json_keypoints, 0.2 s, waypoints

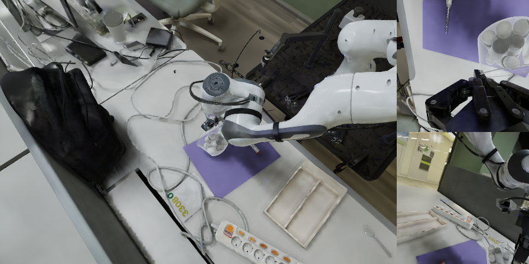R 478 -230 127, -18 -12 -98, 98 6 -18, 4. Camera 835 95 983, -29 -35 -89, -75 66 -1
{"arm": {"points": [498.6, -215.2, 244.5, 465.5, -230.9, 129.5, 489.5, -229.3, 125.0]}}

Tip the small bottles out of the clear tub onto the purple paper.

{"arm": {"points": [491.4, -179.3, 244.8, 457.3, -181.8, 129.3, 477.1, -180.6, 125.2]}}
